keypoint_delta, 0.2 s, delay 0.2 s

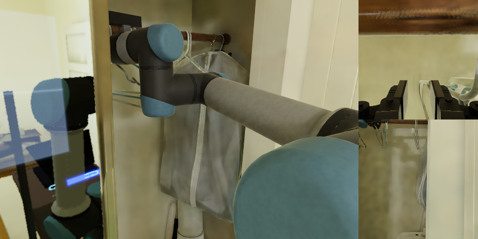R -238 -26 676, -75 5 66, 66 0 75, 21. Camera 946, 0 24 97, 100 0 0

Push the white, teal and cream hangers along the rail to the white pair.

R492501505498500498504500504
